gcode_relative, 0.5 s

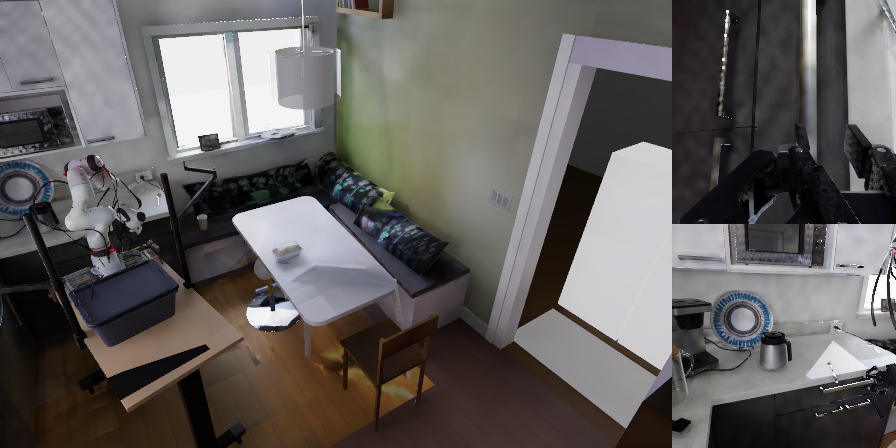R 384 -178 -28, 74 37 -56, 63 -11 77, 34. Camera -2509 386 1583, 63 -58 -52, -68 -73 0

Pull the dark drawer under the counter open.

G91 G1 X0.2 Y-7.2 Z-6.1 A0.1 B0.4 C-2.5 S34.0
